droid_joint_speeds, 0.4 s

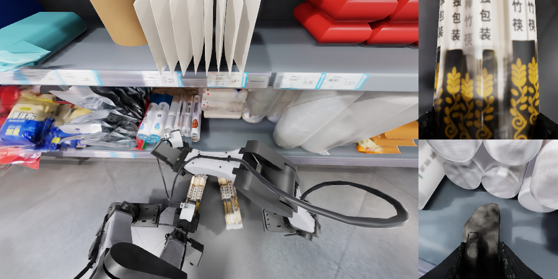R joints 67 133 92 -11 34 34, 301 168 207, 71 25 -65, 35 -94 2, 28. L joints -112 129 31 1 -35 -103, 18 104 40, 56 -12 -82, -21 -98 0, 68. Camera 36 5 740, 50 2 -87, 3 -100 0

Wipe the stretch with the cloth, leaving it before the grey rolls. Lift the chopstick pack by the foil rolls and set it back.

[-0.01, 0.00, 0.00, 0.01, -0.01, -0.01, 1.00, 0.00, 0.00, 0.00, 0.00, 0.00, 0.00, 0.71]
